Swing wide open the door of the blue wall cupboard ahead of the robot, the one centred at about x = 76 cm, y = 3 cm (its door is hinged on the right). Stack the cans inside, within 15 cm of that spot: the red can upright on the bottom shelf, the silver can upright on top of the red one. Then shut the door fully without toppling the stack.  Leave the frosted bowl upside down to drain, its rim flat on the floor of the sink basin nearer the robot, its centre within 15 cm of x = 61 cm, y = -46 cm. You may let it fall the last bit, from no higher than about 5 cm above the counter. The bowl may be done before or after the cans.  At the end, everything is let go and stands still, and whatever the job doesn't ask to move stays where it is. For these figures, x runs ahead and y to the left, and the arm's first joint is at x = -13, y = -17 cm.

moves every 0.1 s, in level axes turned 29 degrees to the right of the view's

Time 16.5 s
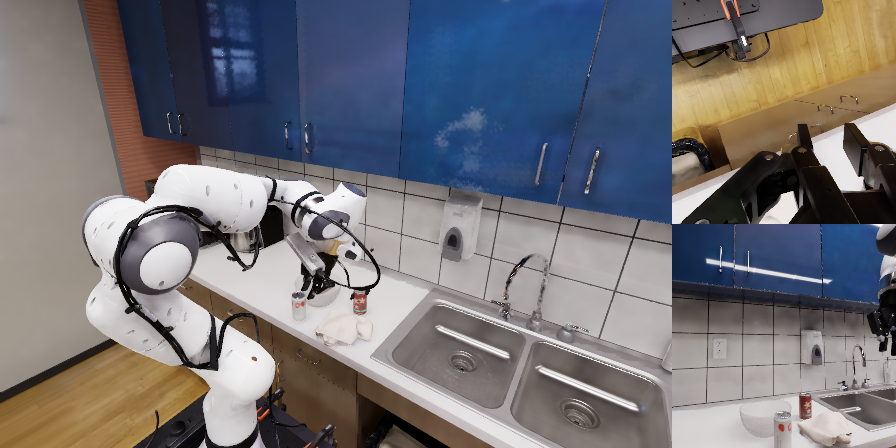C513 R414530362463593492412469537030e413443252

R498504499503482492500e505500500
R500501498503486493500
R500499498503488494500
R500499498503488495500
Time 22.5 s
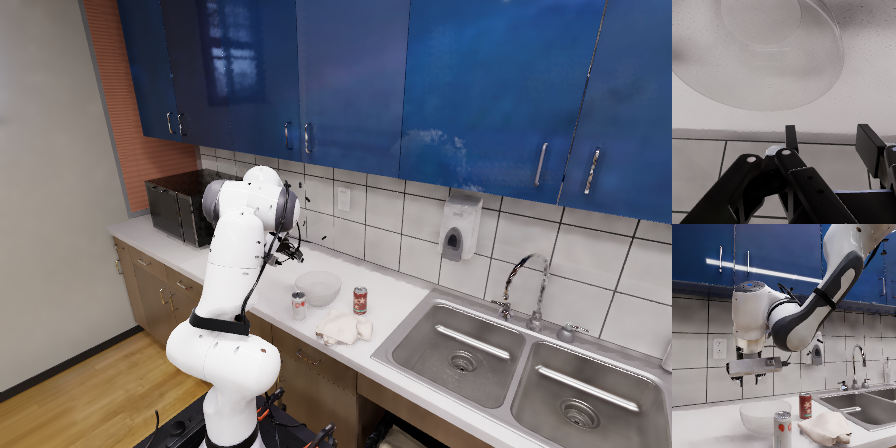C513 R347557448520575563402509519047e401454328

R476525527512503493500
R478523522510502495500
R481522518509502495492
R485519516508502495492
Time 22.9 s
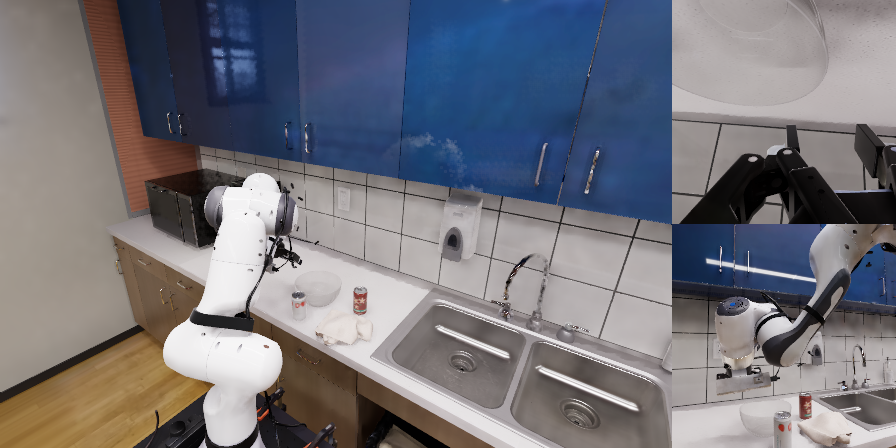C513 R342563453524568570403514520042e396460333

R488517513508503495494
R489516511507503496500
R489515509507502497500
R490514509506502497500
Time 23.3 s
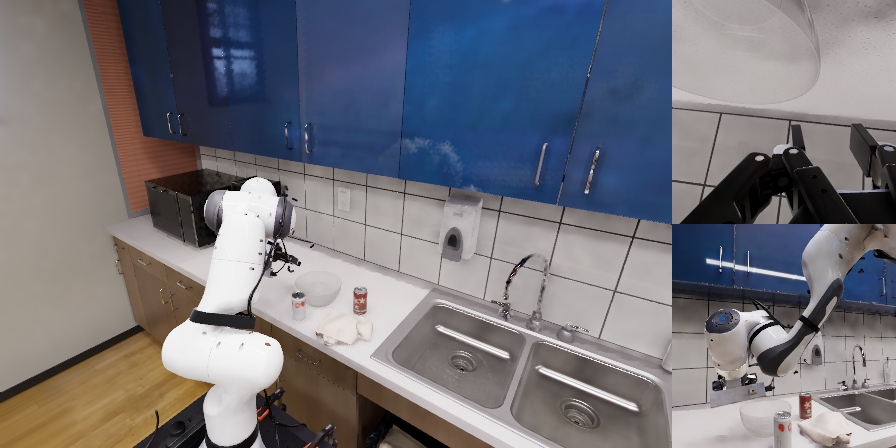C513 R340566454527563573404516522039e393463335

R491513508506502497500
R491513508506502497500
R492512507505502498500
R493510506503502499500
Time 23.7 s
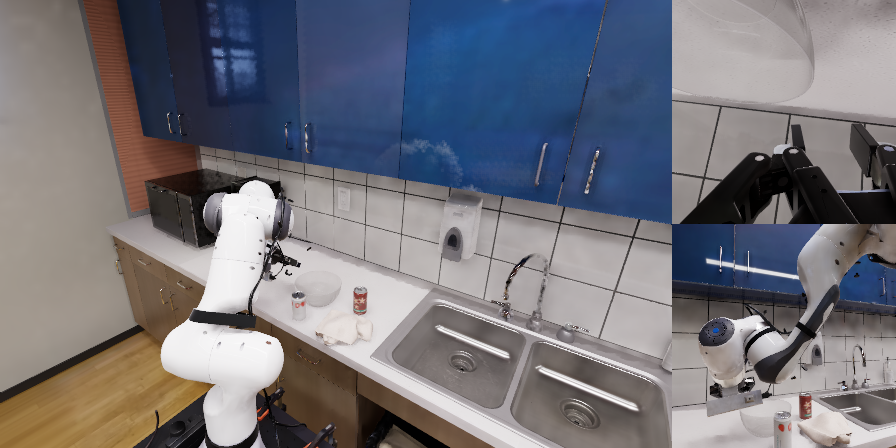C513 R339568455529558576404517523039e390465337

R495508505
R496505505
R496505504
R496505503
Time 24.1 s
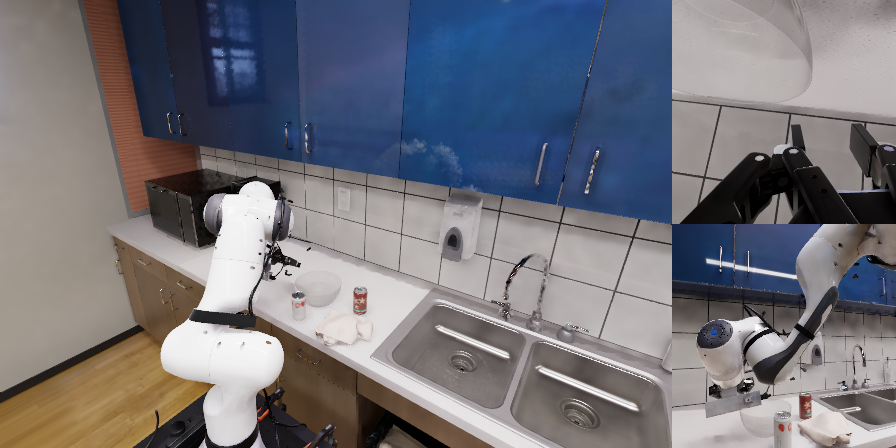C513 R339568456530558576404517524039e390466337

R496506502
R497505501
R499503501
R500500501
